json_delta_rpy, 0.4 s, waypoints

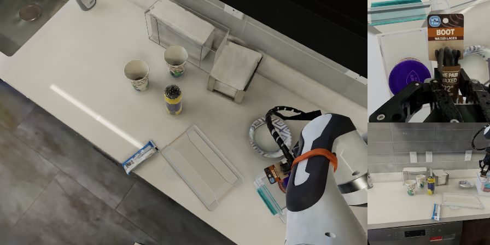R 549 -158 169, -2 26 -96, 75 65 16, 28. Camera 298 95 959, 31 11 -94, 35 -94 1

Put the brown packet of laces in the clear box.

{"arm": {"position": {"x": 7.3, "y": -25.0, "z": -2.0}, "rotation": {"roll": 1.4, "pitch": -2.0, "yaw": 4.9}, "grip": 0.00}}
